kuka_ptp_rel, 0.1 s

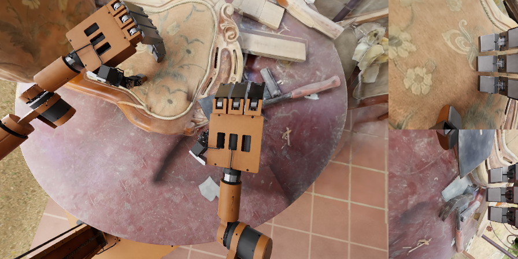R joints 146 -106 -126 -16 -19 -46 19, 592 129 69, 30 6 -95, -95 -5 -30, 78, tips -132 -43 139, -182 -132 129, -158 -161 128, -133 -187 114. L joints -58 -97 -108 117 -136 -25 -41, 454 402 86, 9 -1 -100, 67 74 6, 60, tips -130 59 130, -154 125 129, -129 152 129, -104 177 117. Camera 433 63 565, 11 18 -98, 87 -50 1

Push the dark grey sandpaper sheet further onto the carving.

R: PTP_REL {A1 -1.11, A2 0.59, A3 -0.33, A4 -3.64, A5 -0.78, A6 2.28, A7 -1.00}
R: GRIP(77.9)
L: GRIP(59.7)
